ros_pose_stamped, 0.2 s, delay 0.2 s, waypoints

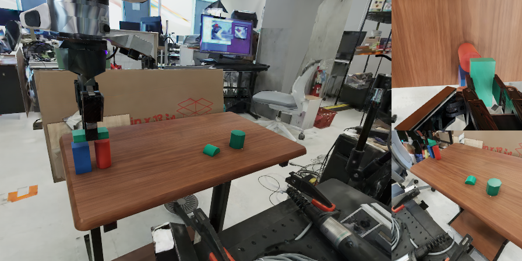R 547 275 88, -3 2 -100, -100 -2 3, 28. Camera 115 314 275, 77 -49 -40, -51 -86 8
pose: {position: {x: 0.5472, y: 0.2755, z: 0.0879}, orientation: {x: 0.712, y: -0.702, z: -0.020, w: 0.004}}
gripper: {position: 0.0275}

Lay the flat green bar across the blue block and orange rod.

pose: {position: {x: 0.5580, y: 0.2762, z: 0.0774}, orientation: {x: 0.707, y: -0.708, z: -0.001, w: 0.002}}
gripper: {position: 0.0000}
